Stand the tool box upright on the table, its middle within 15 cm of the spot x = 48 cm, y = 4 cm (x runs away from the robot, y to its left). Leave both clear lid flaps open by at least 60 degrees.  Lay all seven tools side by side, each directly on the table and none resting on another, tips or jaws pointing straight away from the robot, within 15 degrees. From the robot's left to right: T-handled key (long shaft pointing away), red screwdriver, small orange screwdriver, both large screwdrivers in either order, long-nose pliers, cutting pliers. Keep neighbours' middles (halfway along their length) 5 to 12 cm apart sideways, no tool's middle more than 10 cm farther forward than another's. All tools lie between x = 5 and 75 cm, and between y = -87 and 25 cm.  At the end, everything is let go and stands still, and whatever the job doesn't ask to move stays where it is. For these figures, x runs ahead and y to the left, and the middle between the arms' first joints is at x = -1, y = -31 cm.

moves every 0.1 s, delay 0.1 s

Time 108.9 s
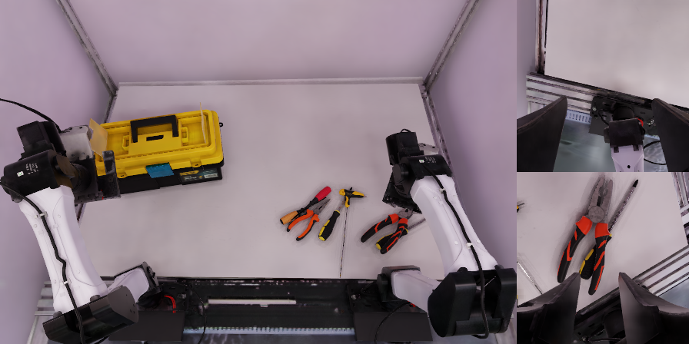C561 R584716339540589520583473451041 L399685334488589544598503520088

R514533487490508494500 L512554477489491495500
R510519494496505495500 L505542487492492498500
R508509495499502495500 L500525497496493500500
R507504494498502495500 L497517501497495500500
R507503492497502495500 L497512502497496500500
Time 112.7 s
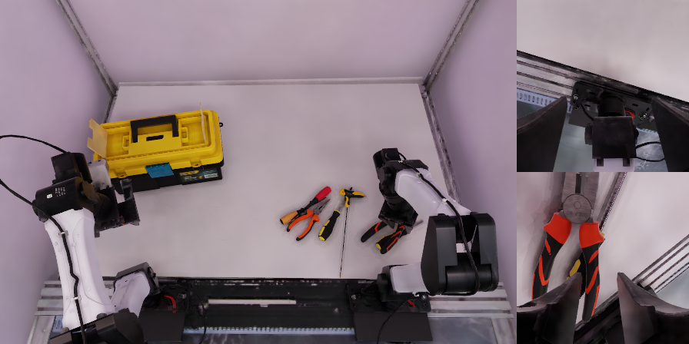C561 R587735334547588500576460450039 L404702325490594533596500529088

R502515503503500501500
R503515503
R503513504
R502511504
R500506505
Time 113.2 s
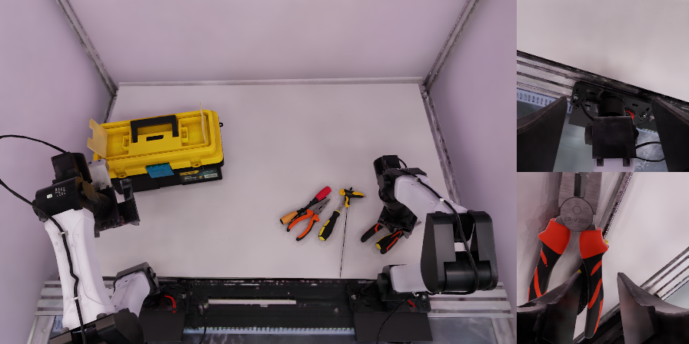C561 R588740333547588501576461448039 L404702325490594533596500529088

R500503505
R500502503
R499501503
R499501502
R499501502
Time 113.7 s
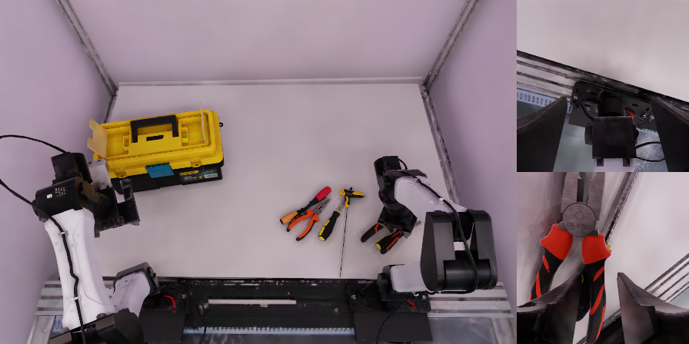C561 R588741334547588502576461448039 L404702325490594533596500529088

R499501502
R499501502
R499501502
R499501502
R499501502
R499501502
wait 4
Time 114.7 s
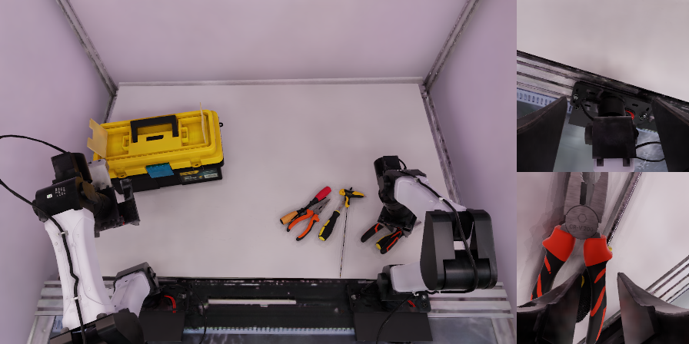C561 R588741334547588503577461449039 L404702325490594533596500529088

R499500500500500501462
R499500500500500501462
R499500500500500501475
R499500500500500500484
R499500500500500500484
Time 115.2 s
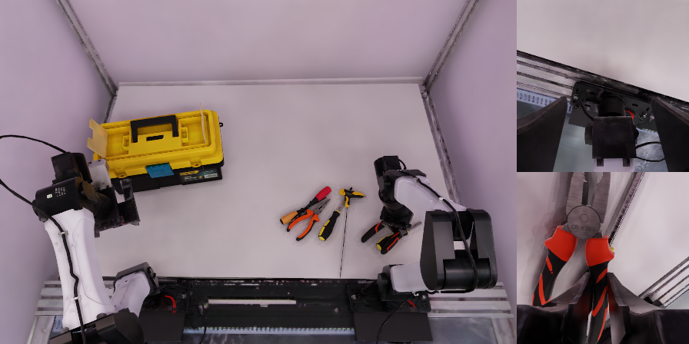C561 R588741334546589503577462449018 L404702325490594533596500529088

R499500500500500500484
R500496499
R500493499
R500481499
R500469500
R500460501
R501454505
R501464504
R501476500
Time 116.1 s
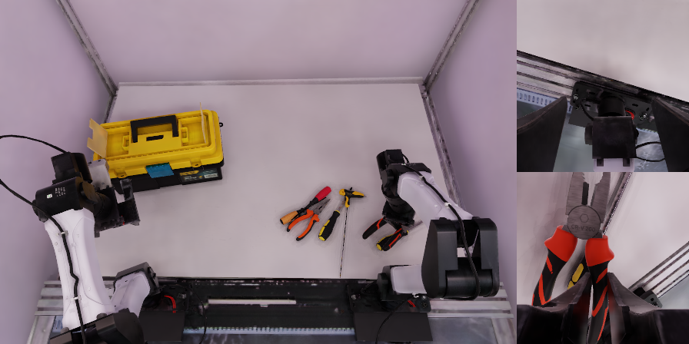C561 R587734335545589503577463449018 L404702325490594533596500529088

R501485497
R502488499
R502488502
R502488504
R501488504
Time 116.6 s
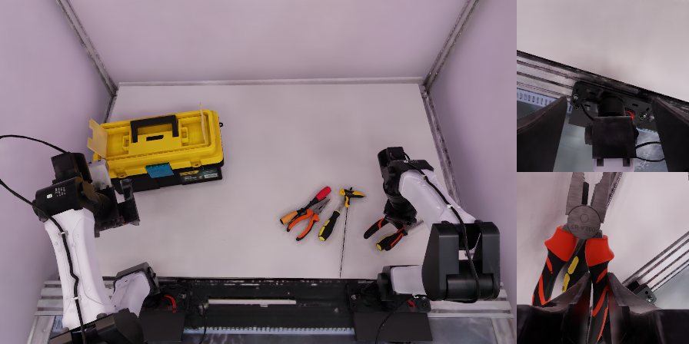C561 R587732333545589501577461450018 L404702325490594533596500529088

R501488504
R501488504
R502488504503500499490
R502488504503501499490
R502489505503501499490
R501490505
R501491505
R501491505
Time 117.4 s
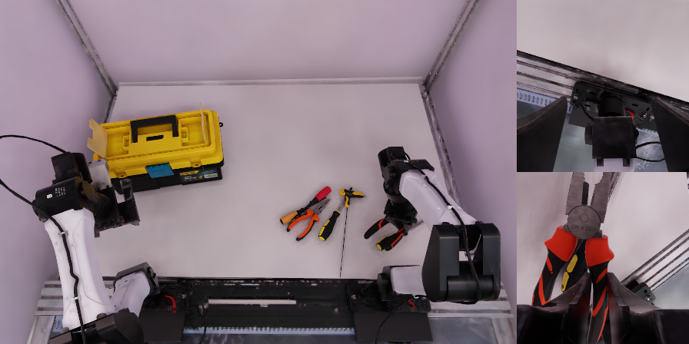C561 R587731333545589501577461450018 L404702325490594533596500529088

R501491505
R501491505
R501491505
R502491505503500499490
R502492505
R502494503
R501496501
R501497501
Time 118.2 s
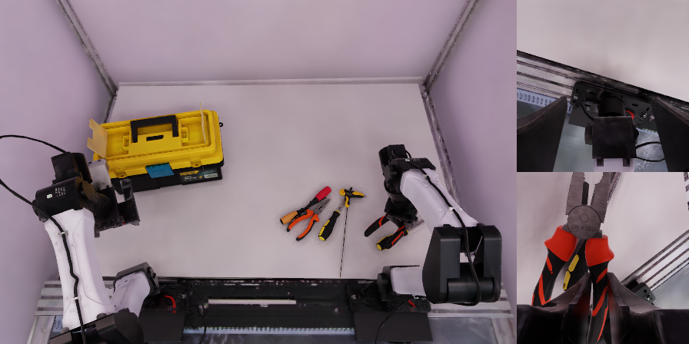C561 R587730334545589503577462449018 L404702325490594533596500529088

R501497502
R502497502
R502497502
R506497511501497501490
R509498520501493503490
R517499542502485507490
R523502560503478511490
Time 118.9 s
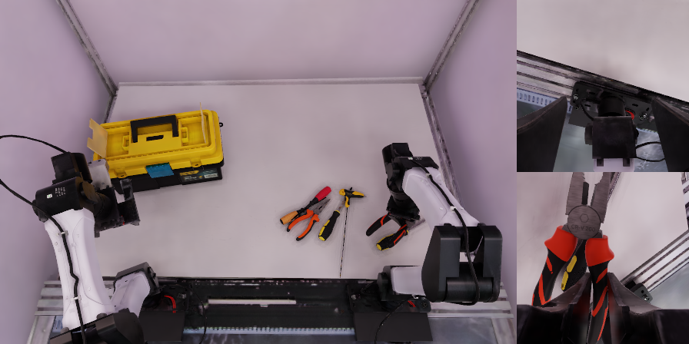C561 R590729336543590502579463452018 L404702325490594533596500529088

R529505579506470513490
R531505591509465514490
R531504596512462514490
R531503599514460513490
R530502599516460512490
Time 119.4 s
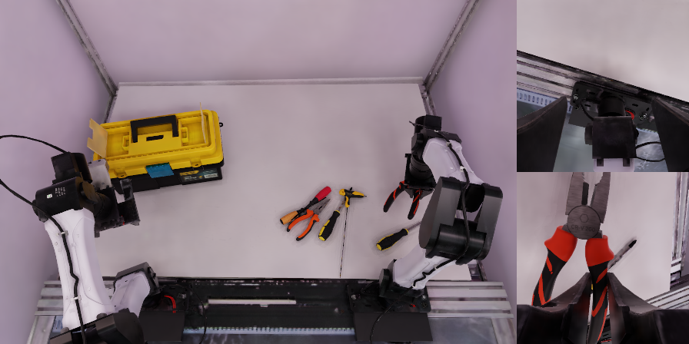C561 R602731360526596513594478474018 L404702325490594533596500529088

R530501598518460511490
R526504590518462510490
R522507582518465508490
R513514561515473506490
R505518544513480505490
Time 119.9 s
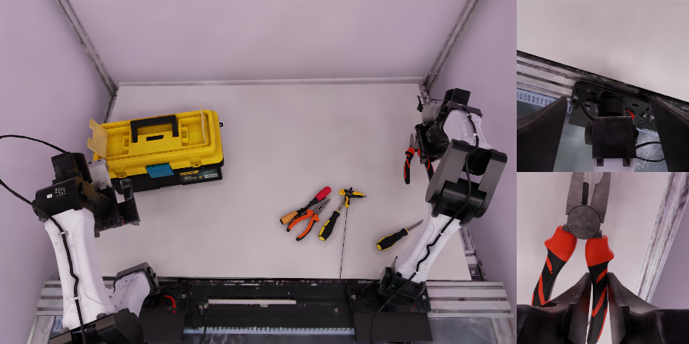C561 R615735390506595531599491509018 L404702325490594533596500529088

R499518529511487504490
R497515523510491503490
R497512521510494502490
R496513517509495502490
R495514513507496502490
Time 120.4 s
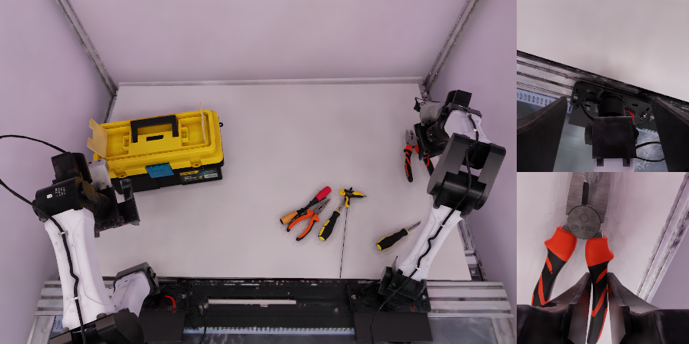C561 R617741396501593536598492519018 L404702325490594533596500529088

R495515511506496503490
R495511511506497503490
R496507511506497503490
R495505511506497503490
R495504511506497503490
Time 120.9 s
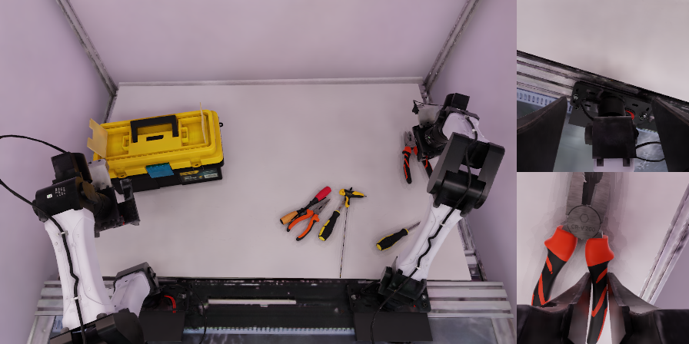C561 R617743396500593536598492520018 L404702325490594533596500529088

R495504511506497503490
R495504511506497502490
R495504511506497502490
R496504509505498502490
R496504508504498502490
R496503507504498502490
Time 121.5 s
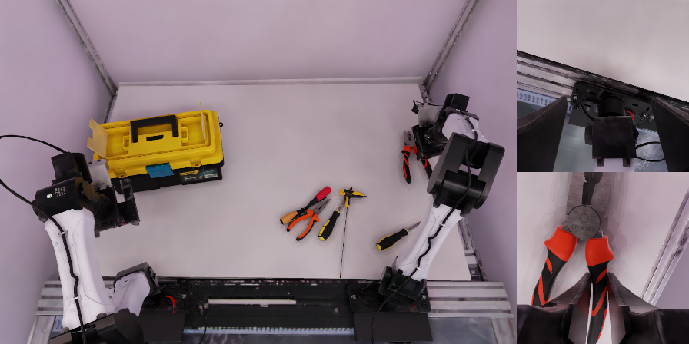C561 R617744397500593538598492520018 L404702325490594533596500529088

R496503507504498502490
R496503507504498502490
R497503507504498502490
R497503507504498502490
R497503506504498502490
R498502505503499501490
R498502505
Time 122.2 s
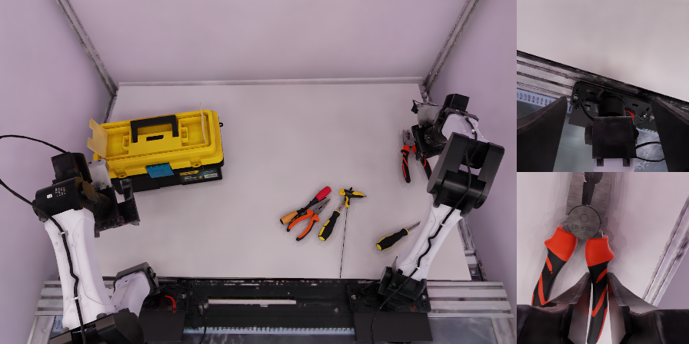C561 R617744397498592539597493521018 L404702325490594533596500529088

R498501505
R499501505
R499501505
R499501505
R499501504
R498502503
R498502501
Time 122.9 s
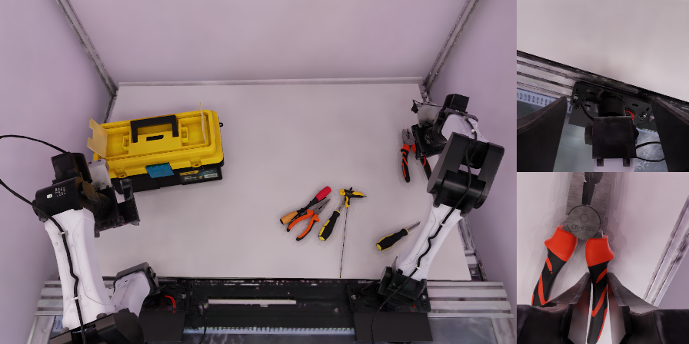C561 R617744398498591541597492521018 L404702325490594533596500529088

hold
hold
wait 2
R499500500500500501518
R499500500500500501518
R499500500500500500517
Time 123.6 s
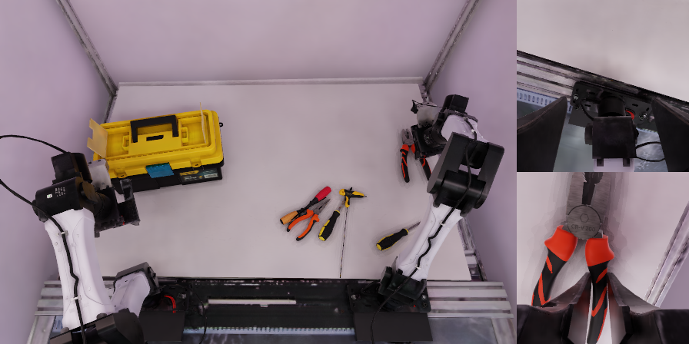C561 R616745399498591541597493522025 L404702325490594533596500529088

hold
R501501497
R500501496
R500501495
R500497495
R500493495
R499480494
R498467492497502500500
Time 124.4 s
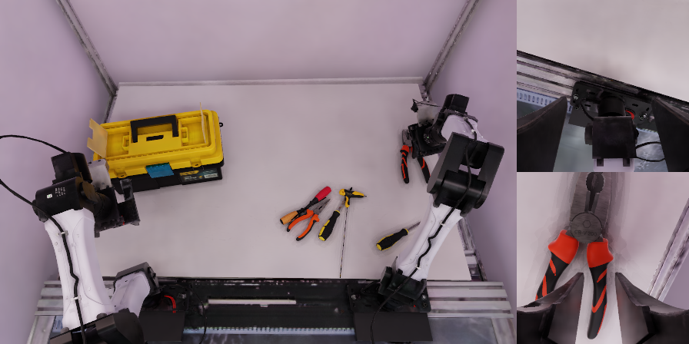C561 R616744400497590543597493522034 L404702325490594533596500529088

R492458479496508501512
R487450467496515502512
R476456444494527503517
R467471424491536504509
R460488411488542505507
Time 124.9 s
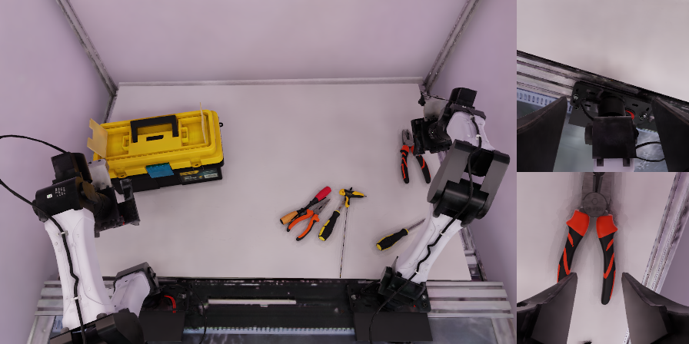C561 R613732392500590543599495509051 L404702325490594533596500529088

R460496409488546505500
R463497411490548503500
R465496412492550502500
R467495412493551500500
R467496411494552500500
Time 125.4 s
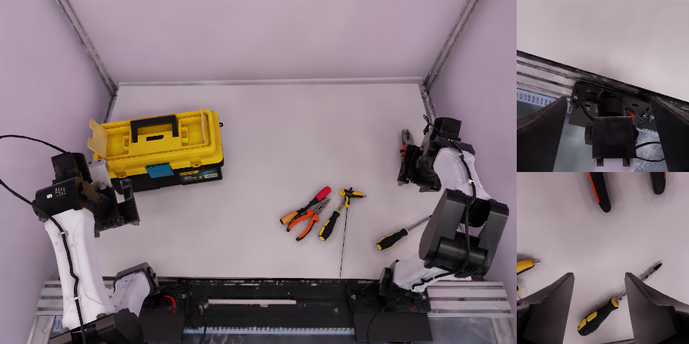C561 R596728361511593534592503462055 L404702325490594533596500529088

R470501414494549499500
R473506416493547498500
R483516433492538498500
R492524447491530497500
R502525464490521496500
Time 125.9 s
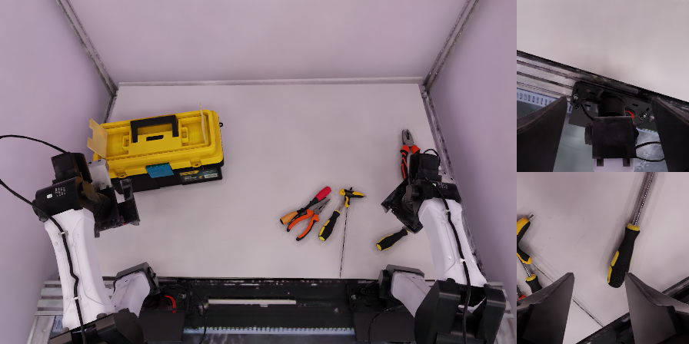C561 R581727337522593529565508425055 L404702325490594533596500529088

R506523475491514495500
R508514483492508495500
R508509487494505495500
R508505490495504494500
R508504490495503494500
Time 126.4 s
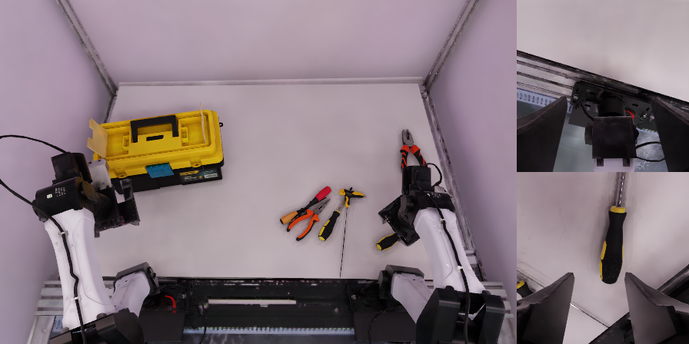C561 R580733332524594523555506417055 L404702325490594533596500529088

R508504490494503494500
R508504489494502494500
R508504489494502495500
R508504489495502494500
R508503489495502494500
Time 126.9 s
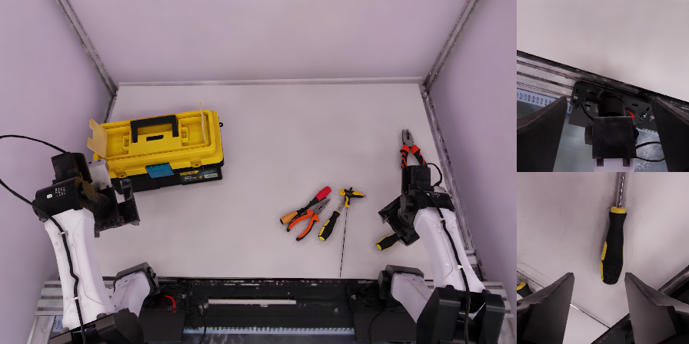C561 R580733332525594523555506417055 L404702325490594533596500529088

R508504489495502495500
R508504489494502495500
R508504489494502495500
R508504489494502495500
R508503489495502495500
R508503489495502495500
R508503489495502495500
R508504489494502495500
R508504489494502495500
R507504489494502495500
R507503490495502495500
R506503490495502496500
R506503490495502496500
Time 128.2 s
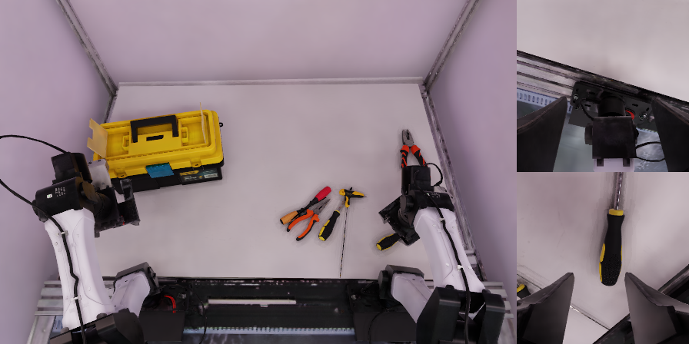C561 R581733332526594523554505416055 L404702325490594533596500529088

R505504490495502496500
R505503490495501496500
R505503490495501496500
R505507489495503496500
R505511489495505496500
R505517489495508497500
R505520491496509497500
R505520493497507496500
R506519495497505496500
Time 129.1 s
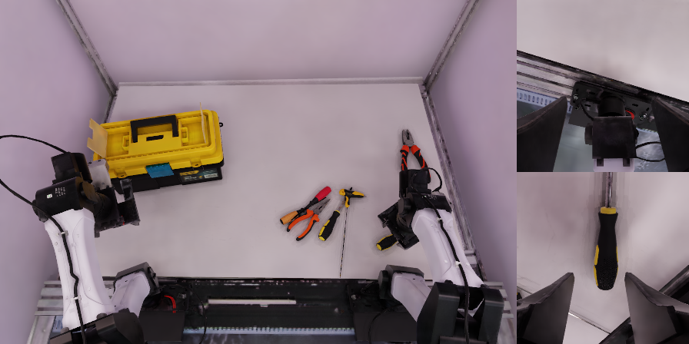C561 R581737330526595519550503413055 L404702325490594533596500529088

R506516497498503496500
R506515497498503496500
R506515497498502496500
R506516496498502496500
R506514496498502495500
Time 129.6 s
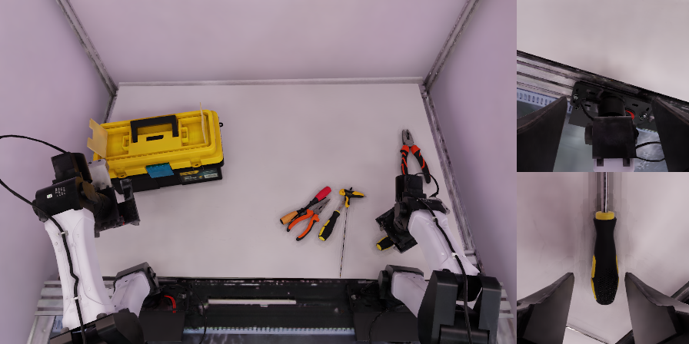C561 R581744330527595517548503412055 L404702325490594533596500529088

R506511496498502495500
R506506496499502495500
R506503496498501496500
R506503494498501496500
R506502494497501496500
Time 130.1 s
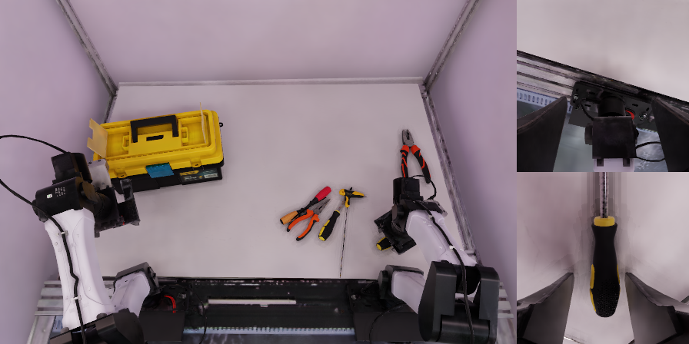C561 R581747330527595517547502412055 L404702325490594533596500529088

R506502494497501496500
R506502493497501496500
R506502493497501496500
R506502492496501496500
R506502492496501496500
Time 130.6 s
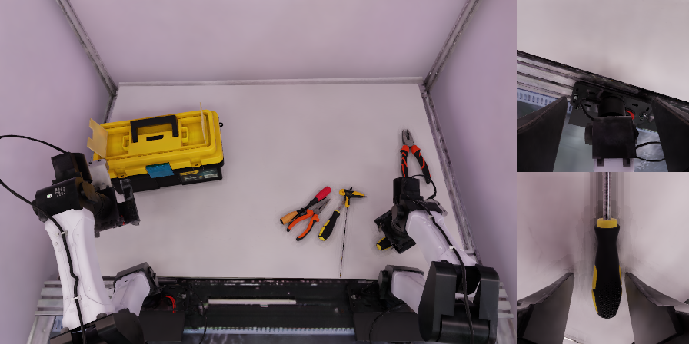C561 R581747330527595518547503412055 L404702325490594533596500529088

R506502491496501496500
R506502492496501496500
R505502491496501496500
R506502491496501496500
R506502491496501496500
R506502491496501496500
R505502492496501496500
R505502491496501496500
R505502492496501497500
R504502492496501497500
R504502492496501497500
R504502492496501497500
R503502492497501497500
R503502492497501498500
R503502492497501498500
R503501493497501498500
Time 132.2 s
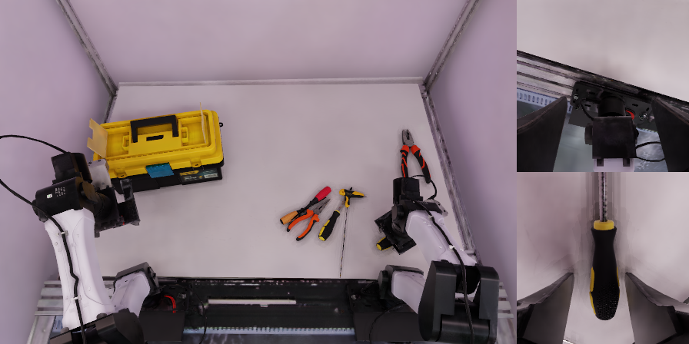C561 R581747330528594517547502412055 L404702325490594533596500529088

R503501493497501498500
R503501493497501498500
R503501493497501498500
R503501494497501498500
R503501494497501498500
R502501494497500498500
R502501494497500499500
R501501494497500499500
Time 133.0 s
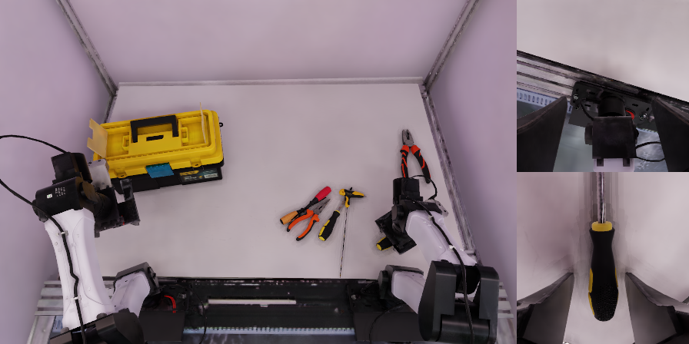C561 R582747330529594517547501412055 L404702325490594533596500529088

R501501494497500499500
R501501494
R501501494497500499500
R501501494
R501501494
R501501495
R500501496
R500500498
hold
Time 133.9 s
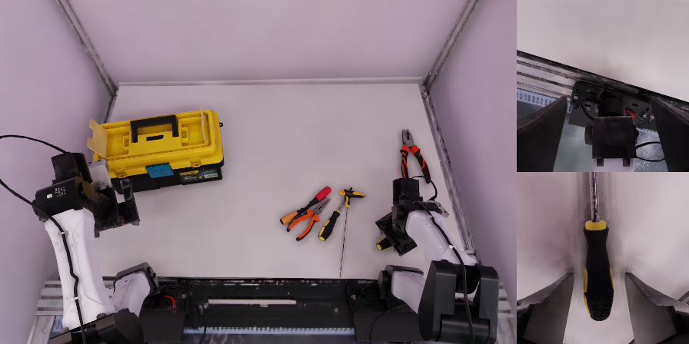C561 R582747329530594515547499412055 L404702325490594533596500529088

R500500499500500500460
R500500500500500500460
R500500500500500500460
R500500500500500500471
R499500500500500500471
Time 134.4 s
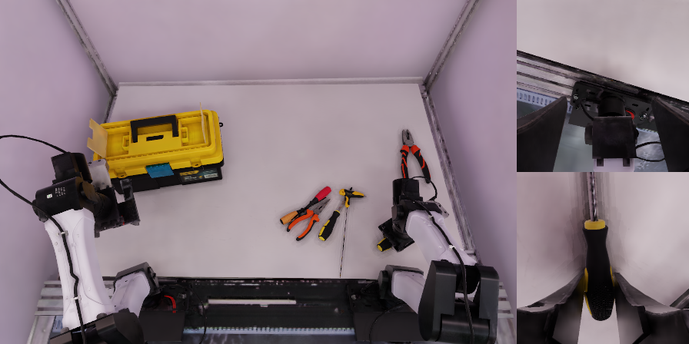C561 R582747328530594514547499412031 L404702325490594533596500529088

R500500500500500500471
R500497500
R500495500
R499486500
R499477501
R500461504
R500448508
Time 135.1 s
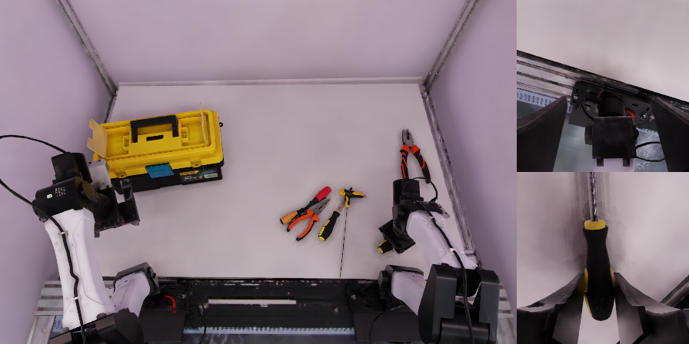C561 R582745326530595512547496412031 L404702325490594533596500529088

R500450507
R500459502
R499476497
R499486497
R499491500
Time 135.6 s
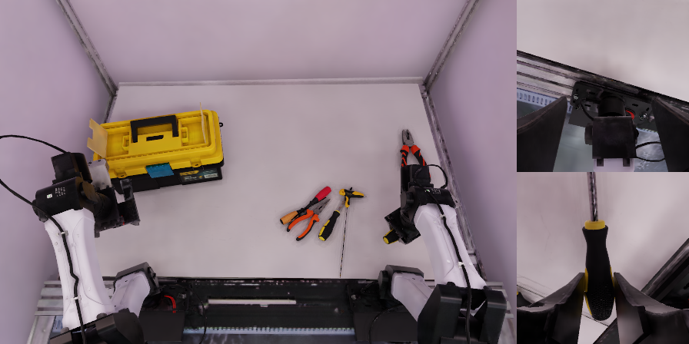C561 R582732328530594514547498412031 L404702325490594533596500529088

R500491504
R500491507503500500490
R500491508504500500490
R500491509504500500490
R501491509504500500490
R500491509504500500490
R500491509504500500490
R500491509504500500490
R501491509504500500490
R501491509504500500490
R500492508504500500490
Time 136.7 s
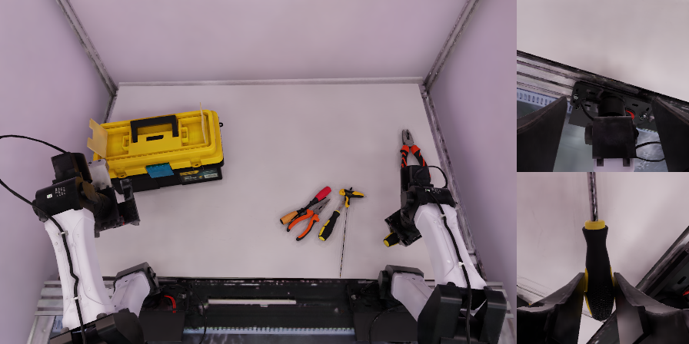C561 R582731327530595512547496412031 L404702325490594533596500529088

R500493507503500500490
R500493507503500500490
R500493507503500500490
R500493506503500500490
R500494506503500500490
R500495506
R500496504
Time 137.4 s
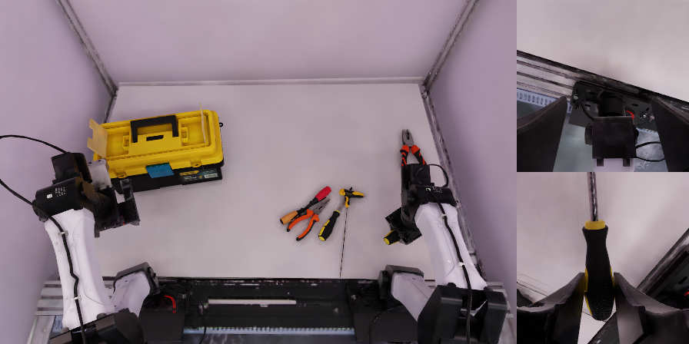C561 R582730327530594513547497412031 L404702325490594533596500529088

R500496504
R500496504
R500496504
R500496504
R500496504
R500497503
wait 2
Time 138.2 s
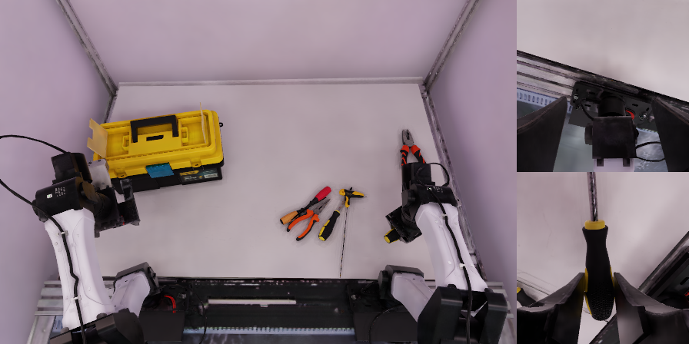C561 R582729328530594514547498411031 L404702325490594533596500529088

R497501509500495501490
R495501518499491501490
R490502541498480502490
R485504562498470504490
R481506580500461505490
R479505589504457505490
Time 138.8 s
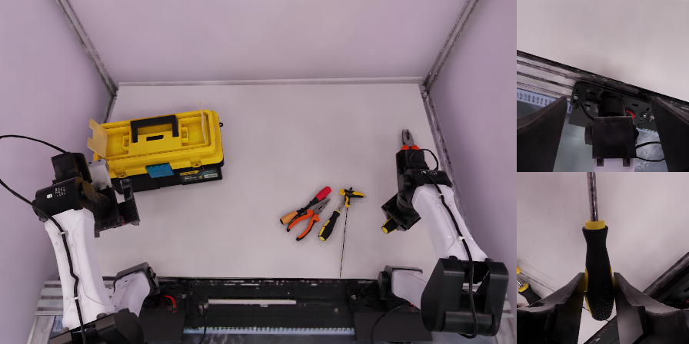C561 R580729338527595513560494420031 L404702325490594533596500529088

R478503592507454505490
R477500594509452504490
R477502593509452503490
R476505589509452502490
R478511575509458502490
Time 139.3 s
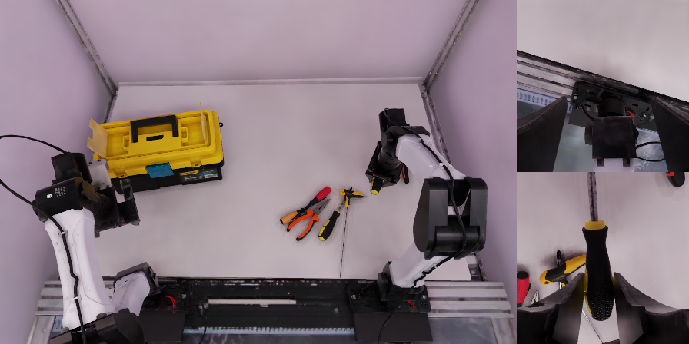C561 R575731371513596525591498459031 L404702325490594533596500529088

R481516563509463502490
R486523540507474502490
R489527526505482502490
R492524516505489502490
R492522511505492502490
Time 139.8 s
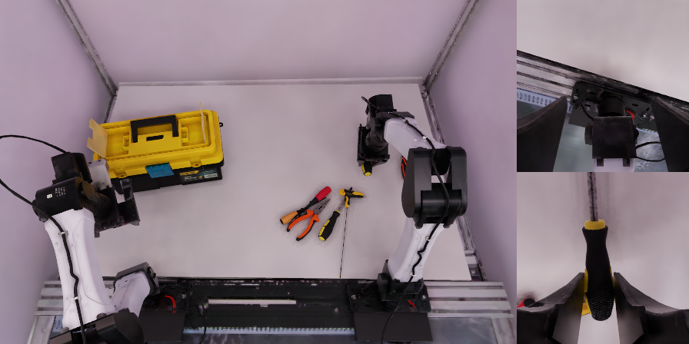C561 R572739389504595532600500490031 L404702325490594533596500529088

R493521507504494502490
R493522503502495502490
R493521502501496502490
R493518501501496502490
R493514500501496502490
